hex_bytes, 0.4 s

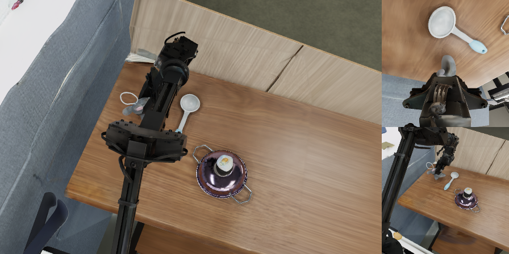R -84 844 452, -46 85 -24, 28 -12 -95, 28. Camera 894, 0 90 43, 100 0 0

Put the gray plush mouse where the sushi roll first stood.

7FB80580F8078057FDA21
